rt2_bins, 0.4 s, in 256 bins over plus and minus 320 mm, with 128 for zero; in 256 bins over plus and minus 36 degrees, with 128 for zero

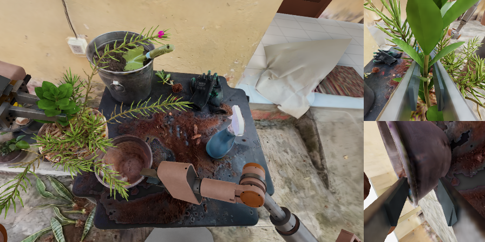R 382 145 100, 33 80 -51, -39 -37 -84, 36. L 455 286 346, -7 -93 -35, -100 7 1, 15. Camera 269 117 605, 51 -17 -84, -12 -99 12

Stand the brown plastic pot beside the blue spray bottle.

0 126 131 129 116 166 130 138 128 128 128 128 128 128 213
